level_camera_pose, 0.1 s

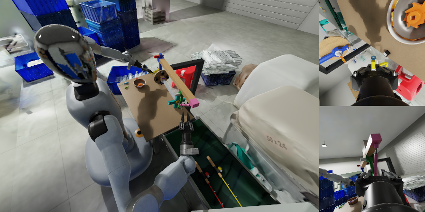R 163 636 481, 2 -37 93, 96 26 8, 28. L -77 759 1103, 86 47 -19, -27 74 61, 14. Camera 1304, 0 76 65, 100 0 0
R541659370502463593596526508028 L481690526586547481473574561014

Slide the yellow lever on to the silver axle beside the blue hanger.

L482687522590535473483583553000
